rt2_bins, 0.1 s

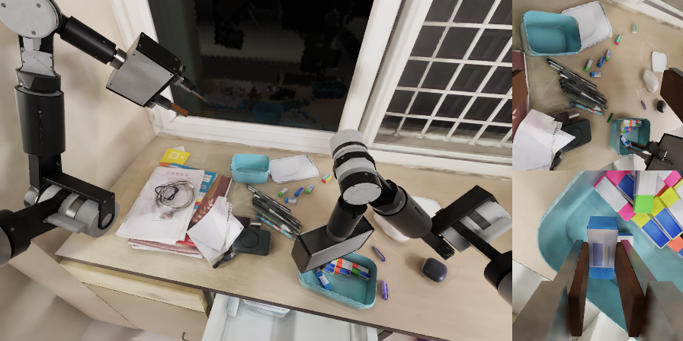R 390 -143 76, 7 2 -100, 37 -93 1, 14. L 667 151 340, 26 -66 -70, -22 -75 63, 74. Base. Camera 134 2 629, 72 0 -69, 0 -100 0

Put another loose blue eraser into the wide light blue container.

0 128 128 126 128 128 128 255 128 128 128 128 128 128 0 128 128 128
